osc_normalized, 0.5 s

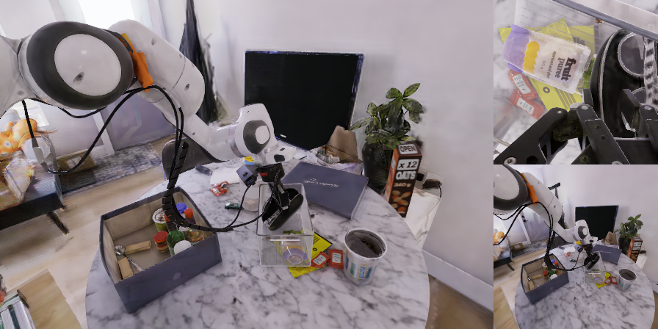R 704 -106 91, -2 -34 -94, 59 75 -29, 34. Camera 179 -436 601, 65 59 -48, 64 -76 -7

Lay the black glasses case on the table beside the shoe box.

[0.003, -0.041, -0.092, -0.044, -0.051, 0.024, 0.23]
